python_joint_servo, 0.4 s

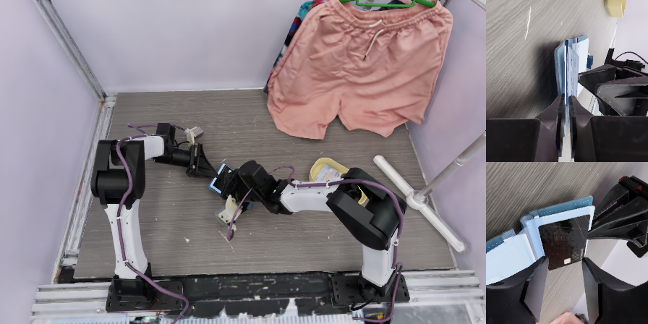R joints 50 112 57 14 -10 -96, 324 69 45, 34 68 -65, 34 56 76, 40. L joints -4 130 78 -31 67 0, 361 121 34, -1 -93 -38, -15 -37 92, 5. Camera -94 29 904, 49 0 -87, -3 -100 -1
right.servo_j([0.865, 1.951, 0.988, 0.236, -0.172, -1.681])
right.gripper.move(0.040)
left.servo_j([-0.072, 2.264, 1.370, -0.535, 1.169, -0.001])
left.gripper.move(0.005)

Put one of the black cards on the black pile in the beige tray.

right.servo_j([0.878, 2.020, 1.065, 0.187, -0.139, -1.706])
left.gripper.move(0.000)
